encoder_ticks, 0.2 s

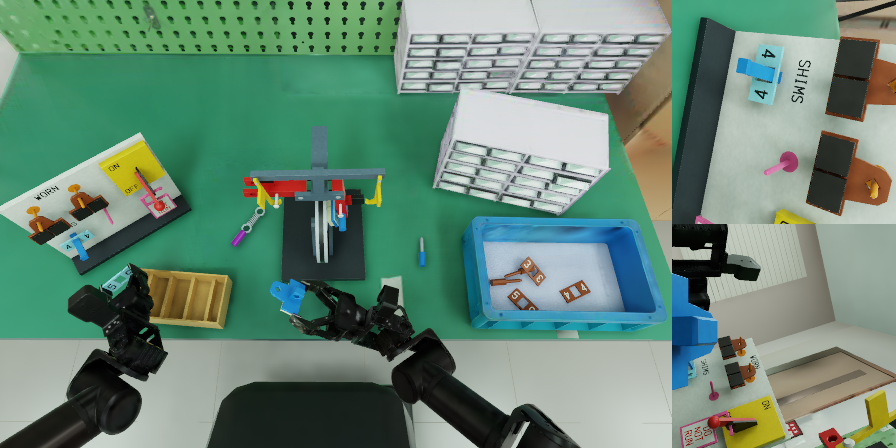R joints -12 -26 59 -78 -54 -30 43, 360 64 157, 24 93 29, 94 -15 -31, 70. L joints 13 65 -37 -112 72 -34 62, 411 447 117, 76 52 -39, 62 -76 20, 66. Camera 138 -19 990, 43 1 -90, 2 -100 0
1916,1756,2724,1159,1429,1710,2540,70,2200,2788,1628,779,2872,1660,2754,66

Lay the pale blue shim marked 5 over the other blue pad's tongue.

1869,1770,2726,1230,1607,1615,2503,29,2243,2776,1675,638,2940,1662,2781,25
